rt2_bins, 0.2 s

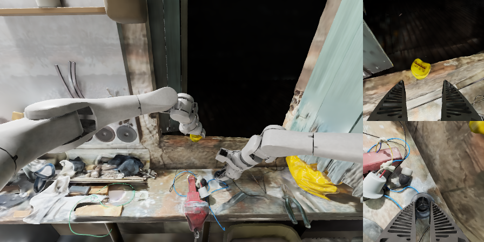R 597 -180 75, 43 19 -88, 84 -45 31, 35. L 727 -44 246, 62 -20 -76, -31 -95 0, 93. Base. Camera 58 24 699, 88 0 -48, 0 -100 -1

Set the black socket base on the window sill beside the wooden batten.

0 128 128 128 128 128 128 193 128 128 128 128 128 128 55 128 128 128
